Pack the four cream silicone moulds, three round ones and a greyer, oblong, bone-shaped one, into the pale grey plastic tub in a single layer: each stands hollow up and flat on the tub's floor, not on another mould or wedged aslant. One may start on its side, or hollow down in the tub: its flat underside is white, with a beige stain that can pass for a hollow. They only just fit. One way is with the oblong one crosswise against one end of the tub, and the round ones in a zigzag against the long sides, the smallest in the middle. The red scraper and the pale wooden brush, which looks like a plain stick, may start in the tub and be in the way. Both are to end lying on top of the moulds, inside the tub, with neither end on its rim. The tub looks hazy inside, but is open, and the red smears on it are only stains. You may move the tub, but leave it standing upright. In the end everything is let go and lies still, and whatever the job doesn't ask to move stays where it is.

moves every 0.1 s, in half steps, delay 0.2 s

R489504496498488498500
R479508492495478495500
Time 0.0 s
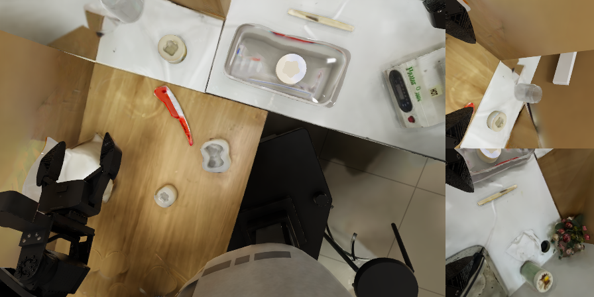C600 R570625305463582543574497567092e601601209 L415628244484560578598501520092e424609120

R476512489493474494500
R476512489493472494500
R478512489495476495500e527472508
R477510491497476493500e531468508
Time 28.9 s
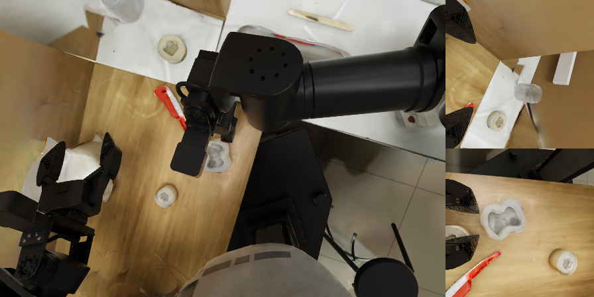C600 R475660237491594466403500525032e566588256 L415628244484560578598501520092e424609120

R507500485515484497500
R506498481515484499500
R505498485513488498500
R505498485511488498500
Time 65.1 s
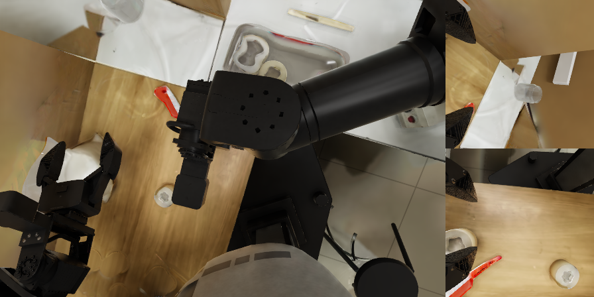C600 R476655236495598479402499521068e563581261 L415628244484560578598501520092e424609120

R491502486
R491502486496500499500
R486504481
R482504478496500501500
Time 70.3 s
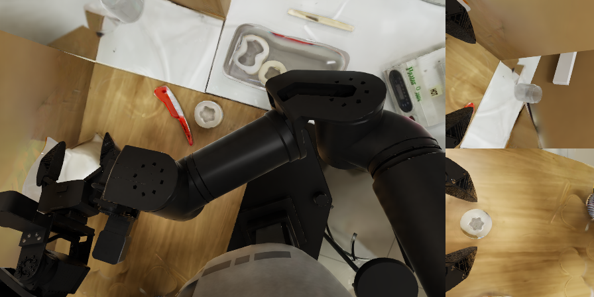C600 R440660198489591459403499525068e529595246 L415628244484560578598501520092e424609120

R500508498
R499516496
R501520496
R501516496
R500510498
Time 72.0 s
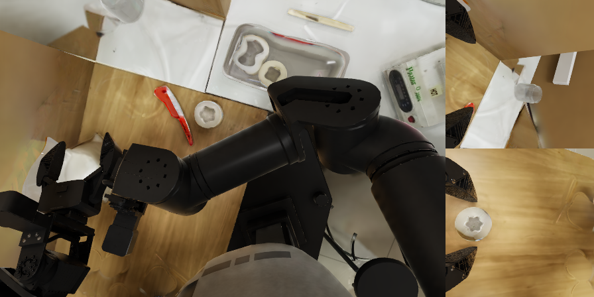C600 R440667197489590459403499525068e529598244 L415628244484560578598501520092e424609120

R500510498
R500510498
R500508500500500498460
R500504500500500498460
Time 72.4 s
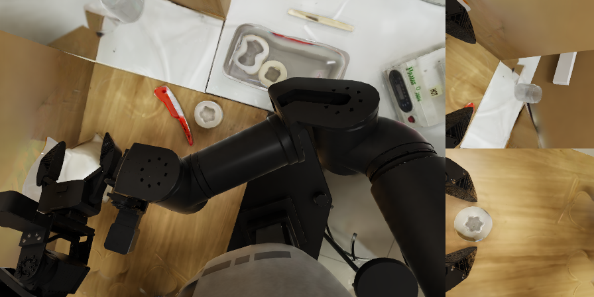C600 R440669197489590459403499525068e529598243 L415628244484560578598501520092e424609120

R500500500500498500460
R502500500500498500460
R502500500500500500460
R502500500500500500460
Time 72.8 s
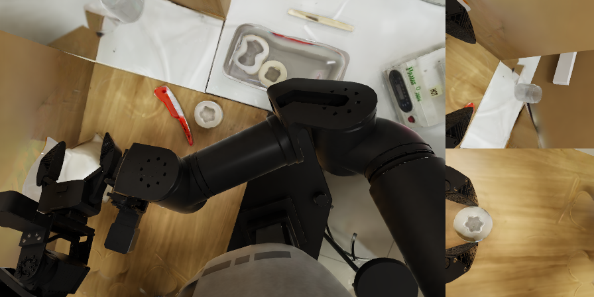C600 R440670197489590459403500524055e529598243 L415628244484560578598501520092e424609120

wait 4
R500482500
R500464500
R504468509
R511484518
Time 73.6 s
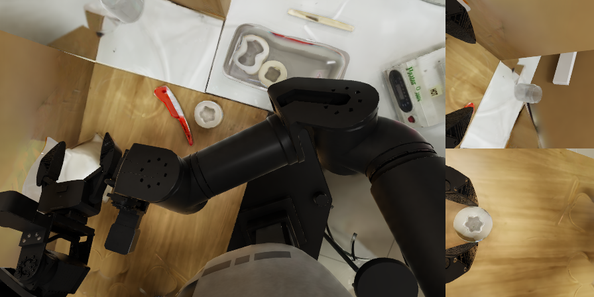C600 R441668197490591459403500524055e529598244 L415628244484560578598501520092e424609120

R518492522
R518490520
R518490520
R518490520
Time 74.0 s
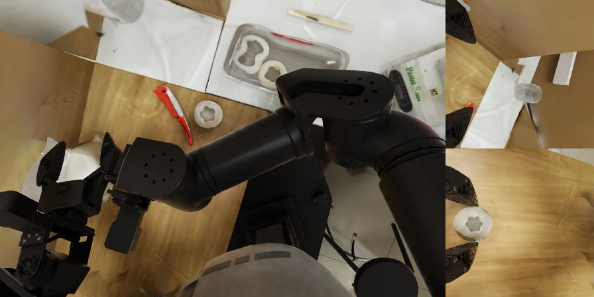C600 R444665200490591459403500524055e532596246 L415628244484560578598501520092e424609120

R516488520500502500490
R515490517
R516490520
R518490520
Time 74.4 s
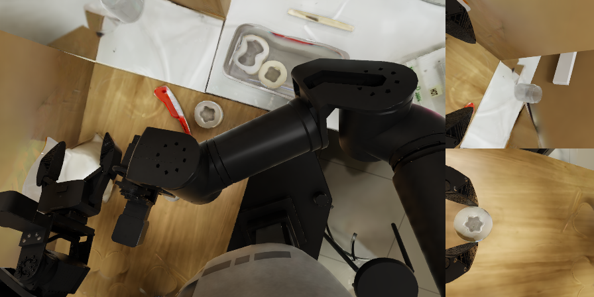C600 R448663204490591459403500525055e537596249 L415628244484560578598501520092e424609120

R516490522
R516490520
R518490520
R518490520
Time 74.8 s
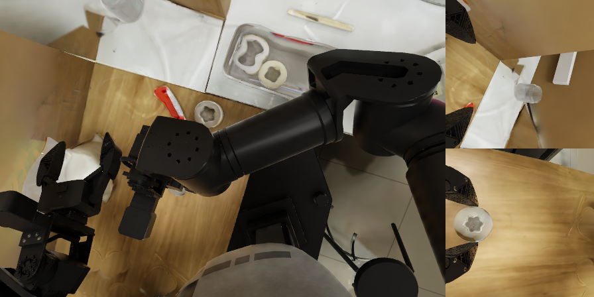C600 R452662208490591459403501525055e541595251 L415628244484560578598501520092e424609120

R518490522500502502490
R516490520
R516490520
R516490520
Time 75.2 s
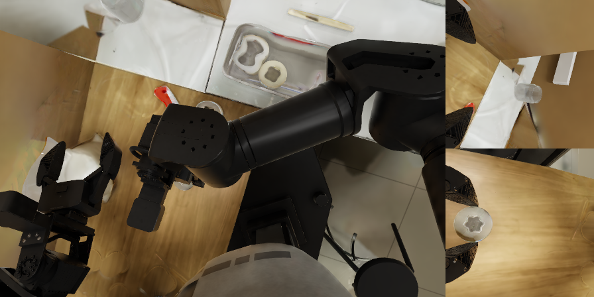C600 R456661212489590459403500526055e546593253 L415628244484560578598501520092e424609120

R516490522
R518490520
R518490520
R518490520
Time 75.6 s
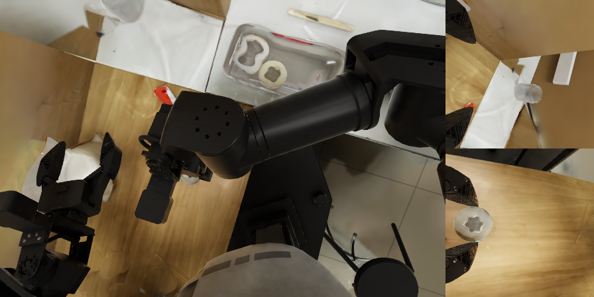C600 R460659216489590459403500526055e551592254 L415628244484560578598501520092e424609120

R516490522502502500490
R516490520
R516490520
R518490520
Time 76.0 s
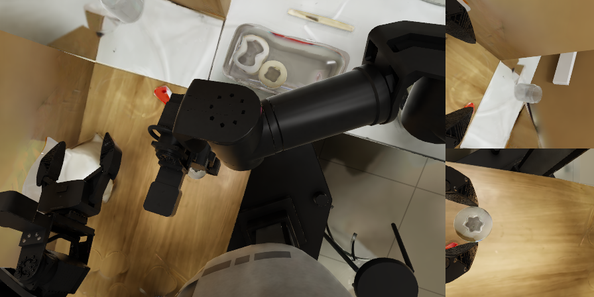C600 R465658220489591459404500526055e556590256 L415628244484560578598501520092e424609120

R518490522e523500497
R518492522e523500497
R516492520
R519492518
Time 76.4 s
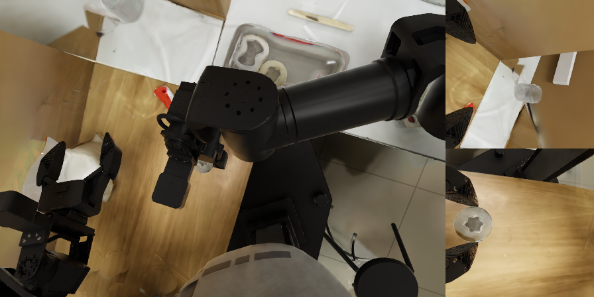C600 R469656224489591460404500526055e561589256 L415628244484560578598501520092e424609120

R518490520500502500490
R516490520
R516490520
R518492520
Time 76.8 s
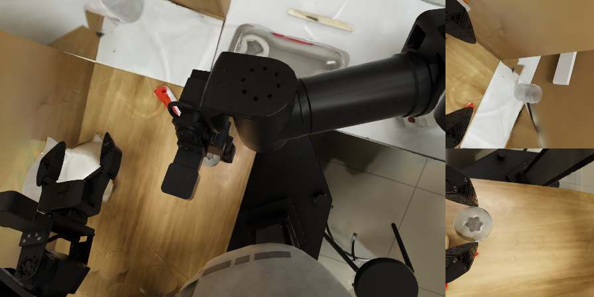C600 R473655228489591459404501527055e565588256 L415628244484560578598501520092e424609120

R518492522
R518490522
R518490522
R518490522
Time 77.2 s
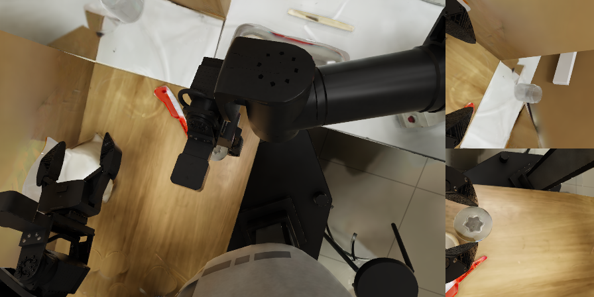C600 R477654232489591459404501527055e569586257 L415628244484560578598501520092e424609120

R518490522500502502490
R516490520
R516492520
R516492520
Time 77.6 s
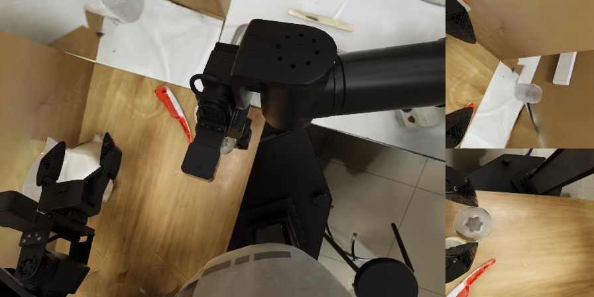C600 R481652236488590459404500528055e574584257 L415628244484560578598501520092e424609120

R518492522
R520492524
R520492524
R520492524500502500490
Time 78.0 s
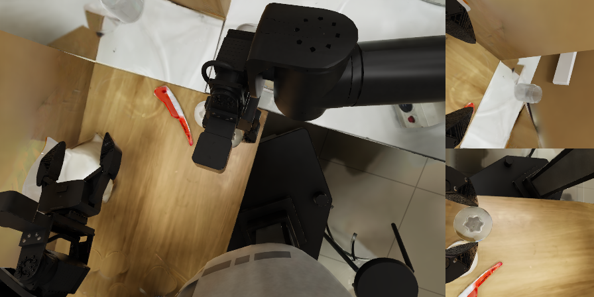C600 R485651240488590459404500528055e578582256 L415628244484560578598501520092e424609120

R520492524
R518494522
R518494522
R518494522502502500490
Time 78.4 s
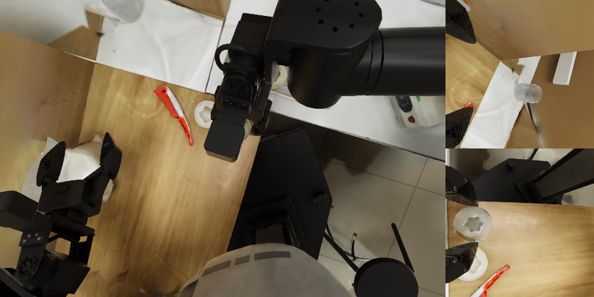C600 R489650244488590459404500528055e581580256 L415628244484560578598501520092e424609120

R520496524
R520496524
R520496524
R520494524
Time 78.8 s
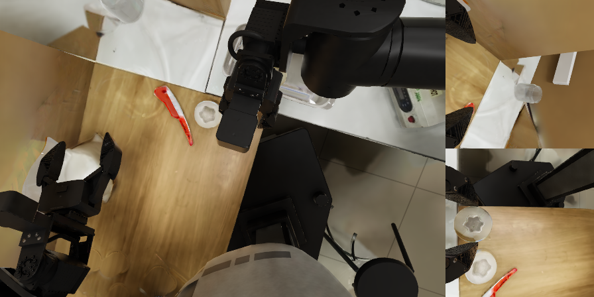C600 R493649248488590459404500529055e585578256 L415628244484560578598501520092e424609120

R520494524
R518496524500502500490
R518498524
R520498522
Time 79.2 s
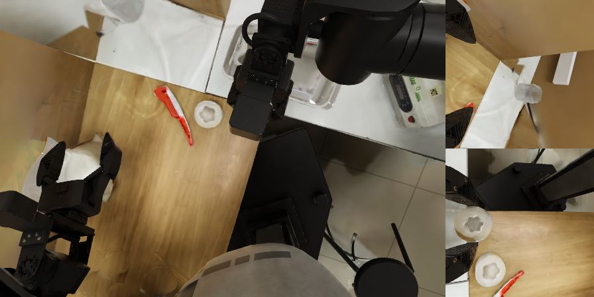C600 R498648252487590459404500529055e588576255 L415628244484560578598501520092e424609120

R520498524
R520498524
R520498524500502500490
R521498525
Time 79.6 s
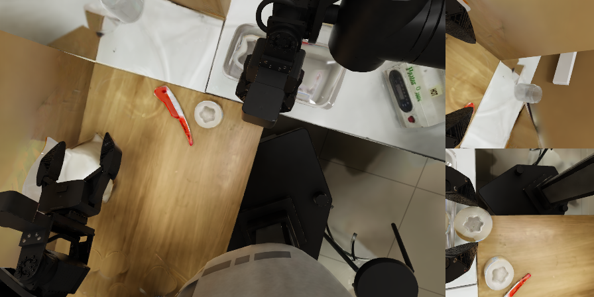C600 R502648256487590459404500529055e590574254 L415628244484560578598501520092e424609120

R521498525
R520498522
R518498522502502500490
R520500524
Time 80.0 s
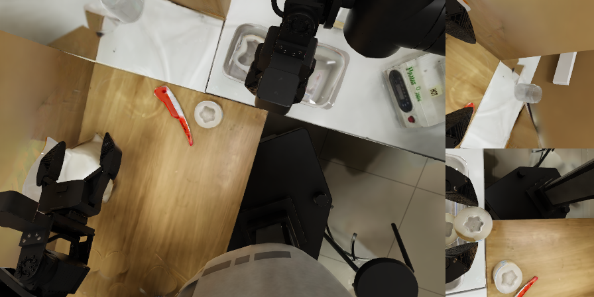C600 R506648260487590459405500530055e592573254 L415628244484560578598501520092e424609120

R520500524
R520498524
R520498524500502500490e505484503
R520498524e505484503
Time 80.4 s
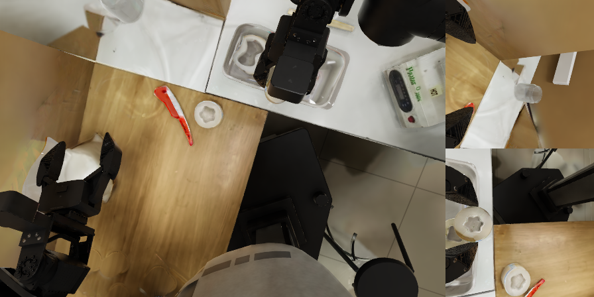C600 R510648264487591460405500530055e594572253 L415628244484560578598501520092e424609120

R521500525
R520500520
R512500513
R510500512
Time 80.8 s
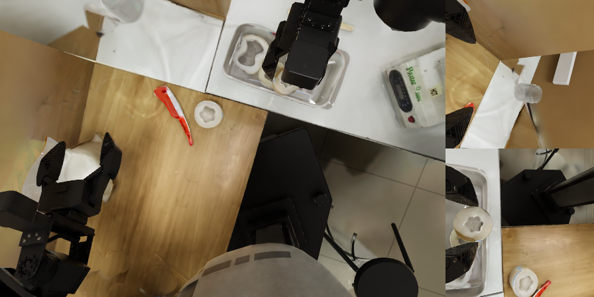C600 R514648268487590460405500531055e595570254 L415628244484560578598501520092e424609120

R511500515
R515500517500502500490
R513498517
R511498515
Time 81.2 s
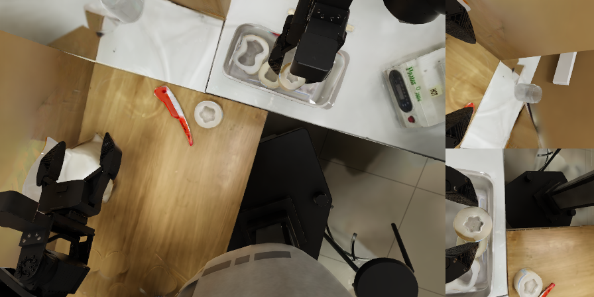C600 R517648270487590459405500531055e595569253 L415628244484560578598501520092e424609120

R509498514
R509498514
R508498512
R506498509
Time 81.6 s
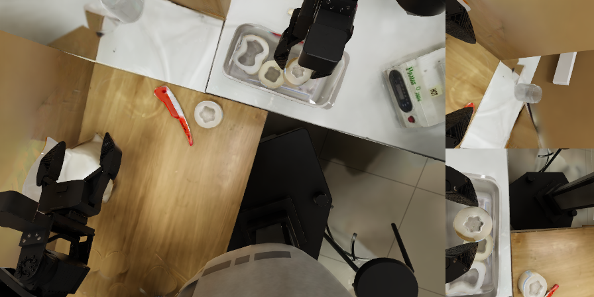C600 R520648273487590459405500531055e595569253 L415628244484560578598501520092e424609120

R506498509
R506498509
R506498509e501486504
R506498509e501486504
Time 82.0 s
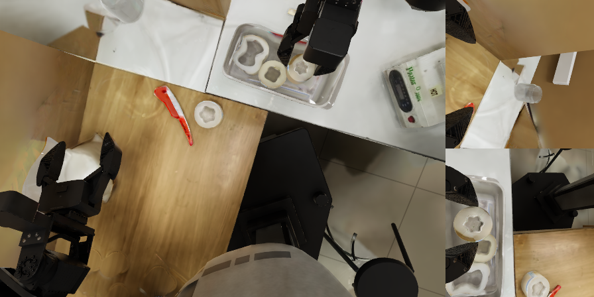C600 R521649274487590459405500531055e596569253 L415628244484560578598501520092e424609120

R508498512
R506498509
R505500507500502500490
R507500507
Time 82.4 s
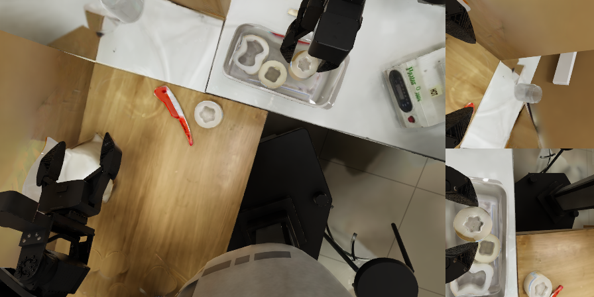C600 R522648276486590460405500532055e596567254 L415628244484560578598501520092e424609120

R507500507
R506500509
R503498507
hold
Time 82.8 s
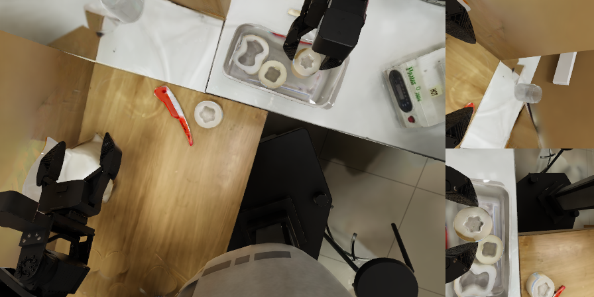C600 R524648277486590460405500532055e596567254 L415628244484560578598501520092e424609120

hold
hold
R497510504
R498522508502502500490
R501522506
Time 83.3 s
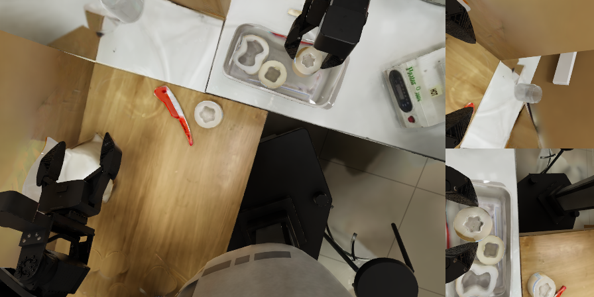C600 R524649278486590460405500532055e596567254 L415628244484560578598501520092e424609120

R502524498
R500528498
R503532496
R502530498
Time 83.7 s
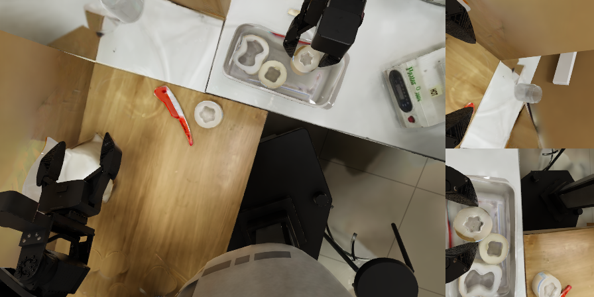C600 R524653279485591461406499533055e594568254 L415628244484560578598501520092e424609120

R500528498
R500526498
R502524498
R502522498
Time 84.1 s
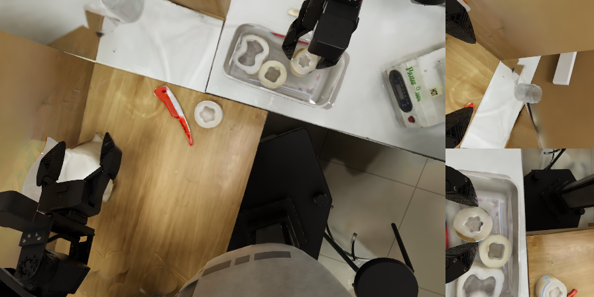C600 R524658279485591461406499533055e593570254 L415628244484560578598501520092e424609120

R503522496
R501520496
R500512498
R498510500
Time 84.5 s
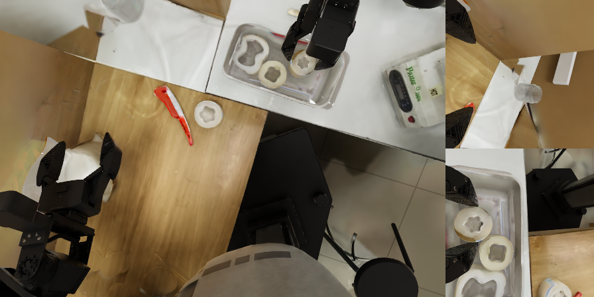C600 R524662279486591461406499533055e591572255 L415628244484560578598501520092e424609120

R498512502
R498512502
R498512500
R498512500
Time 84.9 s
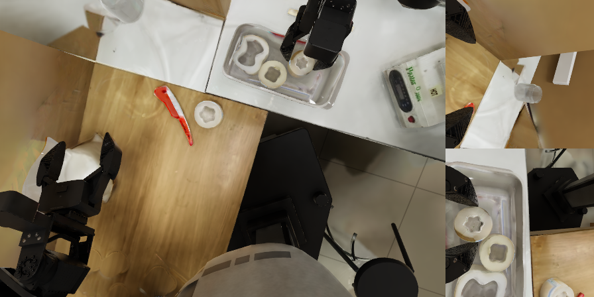C600 R523663279486591461406499533055e590573255 L415628244484560578598501520092e424609120

R498512500
R498510500
R496510501
R496510501
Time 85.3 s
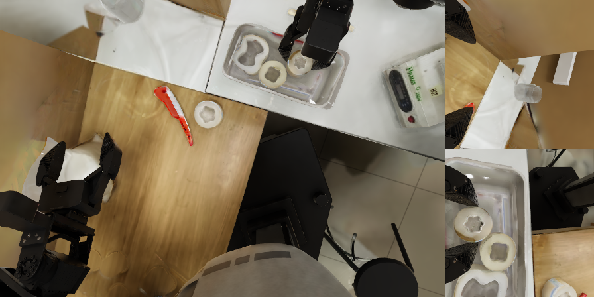C600 R522665280486591461406499533055e589574255 L415628244484560578598501520092e424609120

R496508501
R495508503
R495508503
R495508503
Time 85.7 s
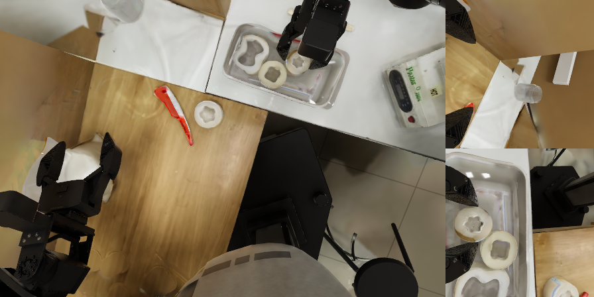C600 R521666280486591460406500533055e587575256 L415628244484560578598501520092e424609120

R496506501
R498504500
hold
hold
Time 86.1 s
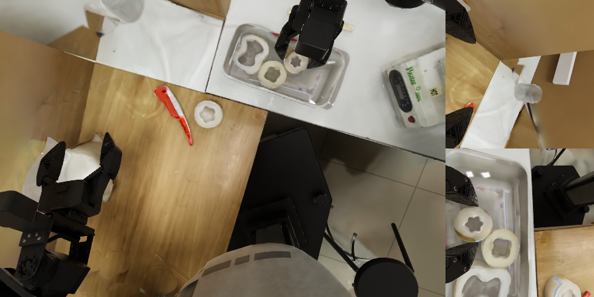C600 R521667281486591460406500533055e586575256 L415628244484560578598501520092e424609120

hold
R500502500500500500514
R500502500500500500508
R500502500500500500507
hold
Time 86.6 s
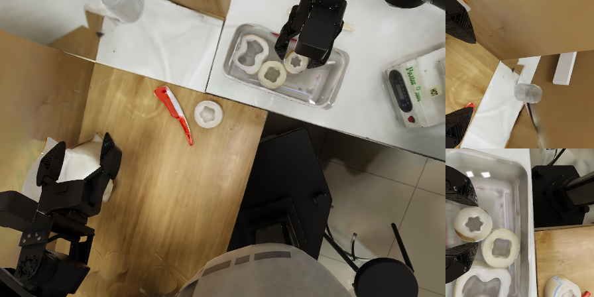C600 R520667281486591460406500533058e586575256 L415628244484560578598501520092e424609120

hold
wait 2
R500458500
R500416500
R471414490508490500469
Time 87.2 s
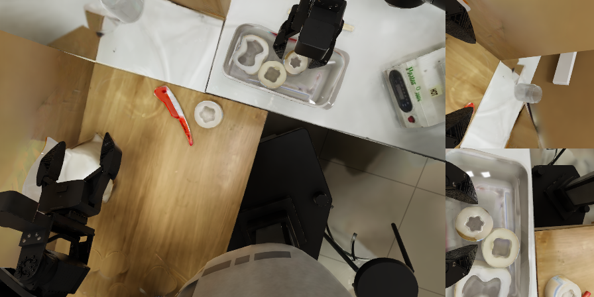C600 R521666281486591460406500533062e586575256 L415628244484560578598501520092e424609120

R448434475515480497469
R449464469511480498476
R465486481508488500491
R478500485506492499500
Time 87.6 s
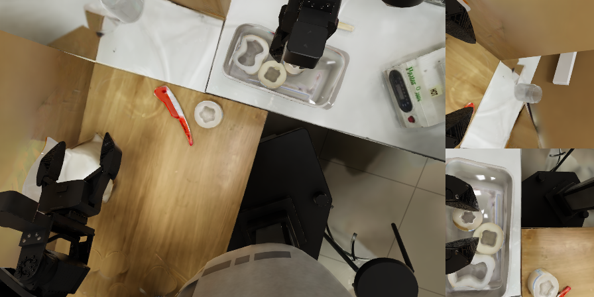C600 R515653277491593464403500526036e589570257 L415628244484560578598501520092e424609120

R475498483506490499500
R475498485506490499500
R473496484506488499500
R484496491504494499500
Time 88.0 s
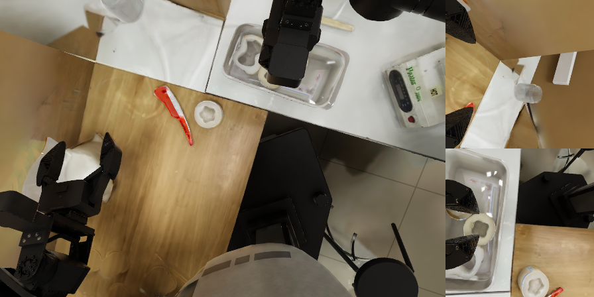C600 R510652274494595468402500519031e587570258 L415628244484560578598501520092e424609120

R482496490504494499500
R480498488506492499500
R473498482506490499500
R475498485506490499500
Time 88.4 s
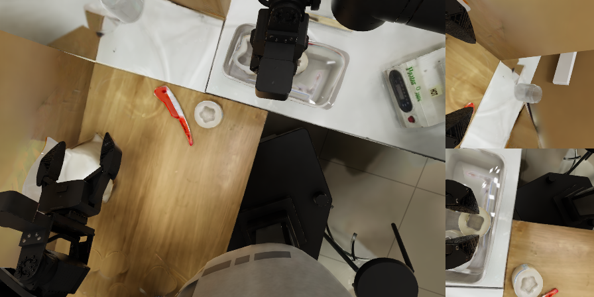C600 R506652272496596472401500513031e584571259 L415628244484560578598501520092e424609120

R475498485506490499500
R477498485508490500500
R484498489504494501500
R484498489504494501500
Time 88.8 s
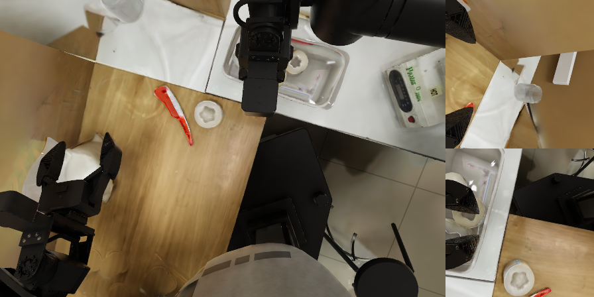C600 R500652269499597476400500507031e581572260 L415628244484560578598501520092e424609120

R480500490506492499500e483492511
R473500482506488499500e477492512
R474498487508490500500
R475498485508490502500
